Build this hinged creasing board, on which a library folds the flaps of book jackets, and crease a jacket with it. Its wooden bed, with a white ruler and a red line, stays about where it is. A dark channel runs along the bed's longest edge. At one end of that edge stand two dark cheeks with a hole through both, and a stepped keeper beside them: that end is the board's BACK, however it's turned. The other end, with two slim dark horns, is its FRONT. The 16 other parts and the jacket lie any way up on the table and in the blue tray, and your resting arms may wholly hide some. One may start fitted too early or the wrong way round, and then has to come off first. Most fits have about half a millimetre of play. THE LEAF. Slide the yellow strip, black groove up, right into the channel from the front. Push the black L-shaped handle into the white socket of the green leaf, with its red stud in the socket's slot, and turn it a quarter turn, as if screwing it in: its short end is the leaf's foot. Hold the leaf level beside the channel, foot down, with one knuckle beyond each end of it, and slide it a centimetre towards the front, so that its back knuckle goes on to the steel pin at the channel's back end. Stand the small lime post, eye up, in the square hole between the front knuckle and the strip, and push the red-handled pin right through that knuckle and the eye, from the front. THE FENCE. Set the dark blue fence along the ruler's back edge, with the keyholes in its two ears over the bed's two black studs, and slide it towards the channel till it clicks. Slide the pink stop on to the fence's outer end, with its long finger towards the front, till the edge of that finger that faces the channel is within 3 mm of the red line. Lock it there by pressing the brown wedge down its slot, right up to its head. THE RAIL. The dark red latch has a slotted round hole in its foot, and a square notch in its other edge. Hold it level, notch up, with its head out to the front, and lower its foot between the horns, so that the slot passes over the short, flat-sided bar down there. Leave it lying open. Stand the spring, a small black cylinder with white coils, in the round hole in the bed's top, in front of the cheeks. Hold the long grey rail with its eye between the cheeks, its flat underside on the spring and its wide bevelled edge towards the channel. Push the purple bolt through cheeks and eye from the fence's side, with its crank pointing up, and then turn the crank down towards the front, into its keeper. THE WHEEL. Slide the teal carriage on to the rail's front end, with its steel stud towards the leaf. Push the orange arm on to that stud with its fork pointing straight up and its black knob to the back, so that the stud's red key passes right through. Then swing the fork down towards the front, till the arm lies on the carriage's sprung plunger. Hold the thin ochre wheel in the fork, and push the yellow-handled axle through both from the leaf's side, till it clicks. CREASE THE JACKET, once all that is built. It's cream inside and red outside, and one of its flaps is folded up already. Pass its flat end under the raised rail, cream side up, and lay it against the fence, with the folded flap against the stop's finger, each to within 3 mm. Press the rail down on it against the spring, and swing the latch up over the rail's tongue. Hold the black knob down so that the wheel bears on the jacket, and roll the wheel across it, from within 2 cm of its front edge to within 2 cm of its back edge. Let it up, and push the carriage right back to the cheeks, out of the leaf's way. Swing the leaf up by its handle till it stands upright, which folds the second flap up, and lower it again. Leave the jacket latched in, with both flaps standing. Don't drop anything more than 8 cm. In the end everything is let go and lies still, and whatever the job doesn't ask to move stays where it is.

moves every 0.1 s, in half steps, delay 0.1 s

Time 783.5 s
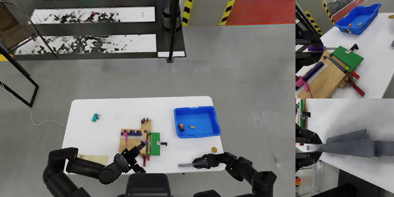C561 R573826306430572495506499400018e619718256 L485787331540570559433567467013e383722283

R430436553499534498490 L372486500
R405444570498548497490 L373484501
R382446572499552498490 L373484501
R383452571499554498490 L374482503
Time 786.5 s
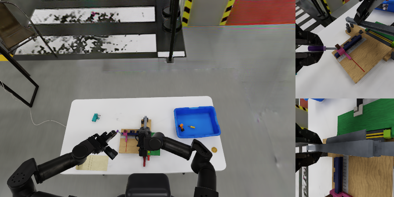C561 R489807365502582557400500503018e564745295 L437791353523582552438554443013e368705265

L510510638474460499490e578528629
L531512624470458493490e593534620
L547520608465456487490
L564526582462458483490
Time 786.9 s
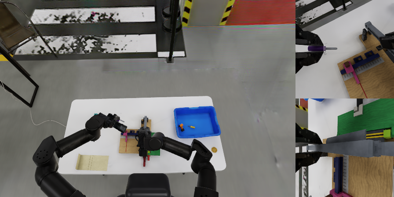C561 R489807365502582557400500503018e564745295 L441794377512592537458539418013e384710290

L570530562461460482490
L583536533457464480490
L589538518456466478490
L579540505464476482490
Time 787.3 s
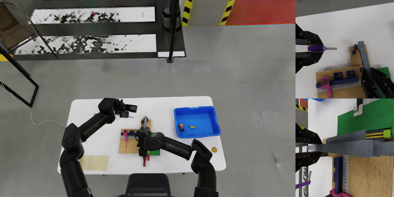C561 R489807365502582557400500503018e564745295 L457800387519597512487515402013e410715306

L563542497472482486490
L535536496485490494490
L516528498496496498490
L502516499
